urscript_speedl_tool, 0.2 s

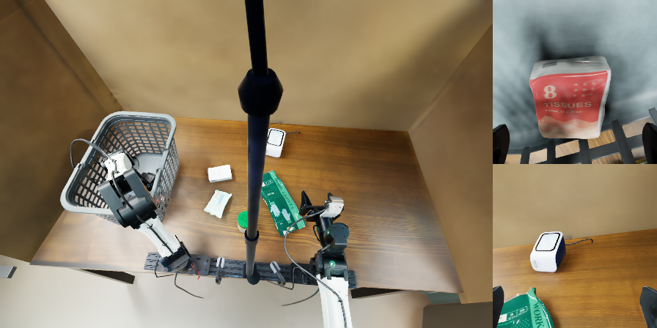R 273 788 373, -5 5 100, 98 19 4, 102. L -375 893 418, 21 98 -3, 46 -7 88, 88. Camera 979, 1 84 54, 100 -1 0

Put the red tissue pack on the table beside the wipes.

speedl(in_tool([0.000, 0.000, 0.000, 0.00, 0.00, 0.00]), a=5) # right
rq_move(0) # right
speedl(in_tool([0.012, -0.003, 0.040, 0.00, 0.01, 0.01]), a=5) # left
rq_move(38) # left
